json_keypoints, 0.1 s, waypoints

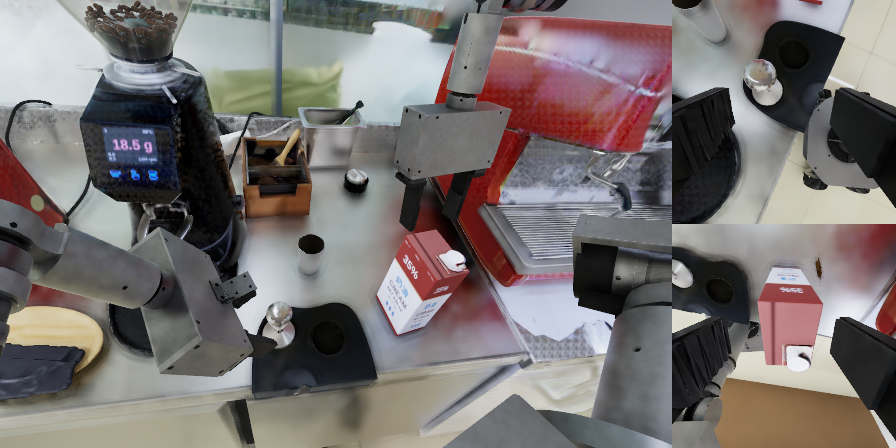R 432 -368 250, -22 4 -98, -10 -100 -2, 72. L 421 -74 157, 4 -50 -86, -100 -8 0, 71. Base. Head -30 48. Camera 210 -26 574, 57 -42 -71, -48 -87 14
{"right": {"points": [458.1, -372.6, 367.6, 436.8, -322.4, 251.2, 427.8, -414.0, 249.8]}, "left": {"points": [416.7, -13.1, 260.9, 375.8, -77.3, 157.4, 466.9, -70.0, 157.3]}, "base": [0.0, 0.0, 0.000], "head": [-0.523, 0.837]}

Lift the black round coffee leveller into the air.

{"right": {"points": [520.9, -369.9, 339.0, 507.5, -316.1, 223.1, 500.8, -407.7, 217.9]}, "left": {"points": [416.8, -14.2, 261.7, 375.0, -77.8, 158.2, 466.7, -70.4, 157.5]}, "base": [0.0, 0.0, -0.001], "head": [-0.509, 0.837]}
